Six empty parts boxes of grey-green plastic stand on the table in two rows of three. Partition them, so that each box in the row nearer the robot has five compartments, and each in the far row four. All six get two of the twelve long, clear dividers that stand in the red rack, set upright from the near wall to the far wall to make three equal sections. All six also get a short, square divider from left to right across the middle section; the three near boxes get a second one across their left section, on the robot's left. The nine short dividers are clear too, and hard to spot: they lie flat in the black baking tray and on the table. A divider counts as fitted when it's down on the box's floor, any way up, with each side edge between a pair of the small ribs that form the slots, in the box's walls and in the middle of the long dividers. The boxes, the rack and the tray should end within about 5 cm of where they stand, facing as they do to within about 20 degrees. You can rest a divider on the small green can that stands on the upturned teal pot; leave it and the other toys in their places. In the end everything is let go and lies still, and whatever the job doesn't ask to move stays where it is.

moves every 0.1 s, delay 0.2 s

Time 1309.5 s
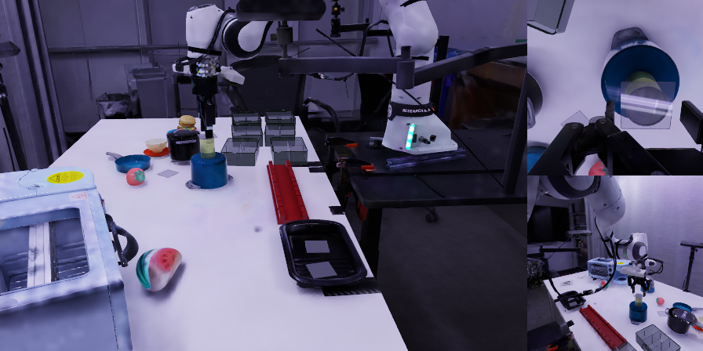C522 R456596560498600500531501405068e553468589

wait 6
R501502500497500508500
R503503501495500515500
R509503505494500520500
R516501509493501522500
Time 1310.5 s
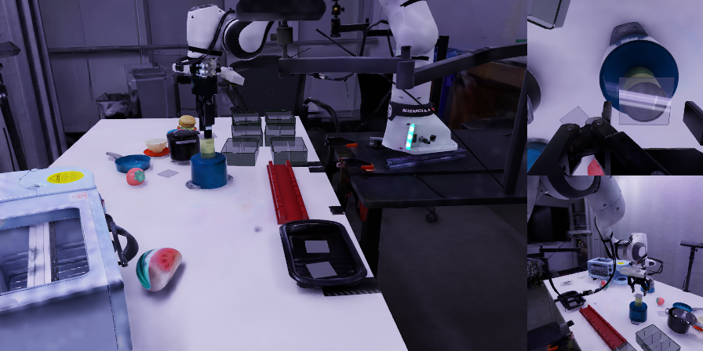C522 R454596559494600498531500405071e553467589

R519498511493502523500
R521496511493502523500
R521495509493502523500
R519495507492502522500
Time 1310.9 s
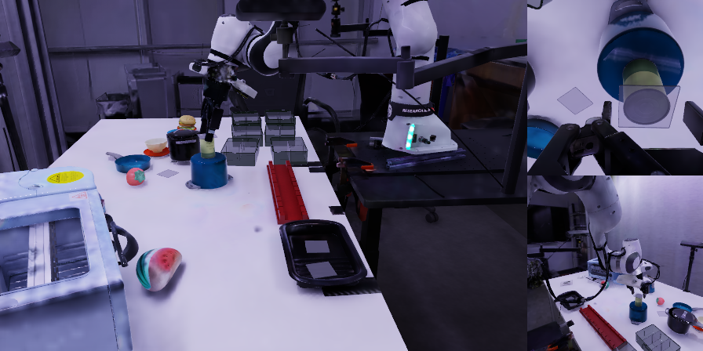C522 R455599559470595490532500405071e556465590

R517495503492502522500
R515495501492502522500
R511497501495502515500
R506502503498501508500
